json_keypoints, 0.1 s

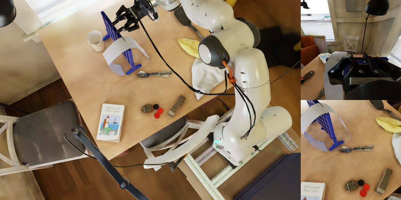R 732 146 267, 4 99 -16, 100 -4 1, 44. Camera 161 366 1236, 19 -13 -97, -60 -80 -1
{"arm": {"points": [727.2, 27.7, 286.3, 699.7, 147.2, 266.5, 764.0, 144.8, 267.0]}}

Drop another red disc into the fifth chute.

{"arm": {"points": [693.4, 25.6, 329.8, 662.2, 140.7, 295.2, 725.7, 141.1, 297.6]}}
